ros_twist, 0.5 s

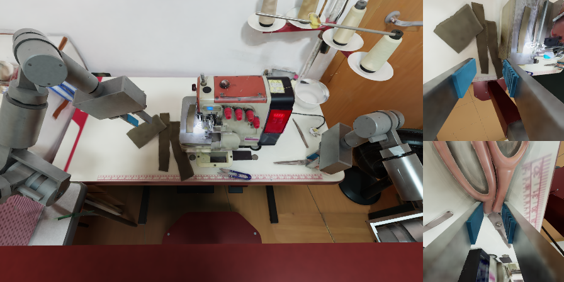R 362 -372 16, 7 21 -98, -95 32 0, 26. L 415 209 210, 14 -30 -94, 1 -95 30, 38. Base. Head 0 60. Camera 61 -1 709, 49 0 -87, -1 -100 0

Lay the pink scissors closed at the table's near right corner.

right_twist: {linear: {x: 0.002, y: 0.001, z: 0.003}, angular: {x: 0.00, y: 0.00, z: 0.00}}
right_gripper: {position: 0.041}
left_twist: {linear: {x: 0.000, y: 0.000, z: 0.000}, angular: {x: 0.00, y: 0.00, z: 0.00}}
left_gripper: {position: 0.037}
cmd_vel: {linear: {x: 0.000, y: 0.000}, angular: {z: 0.000}}
head: {pan: 0.00, tilt: 0.00}
